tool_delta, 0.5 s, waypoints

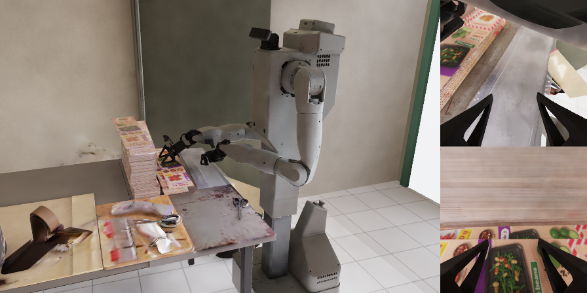R -326 815 2024, -80 53 -26, -31 0 95, 89. L -74 839 2051, -51 63 59, 78 4 63, 78. Camera 899, 0 34 94, 100 0 0

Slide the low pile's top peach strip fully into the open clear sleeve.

R500498504501500499500 L503504505500500501502
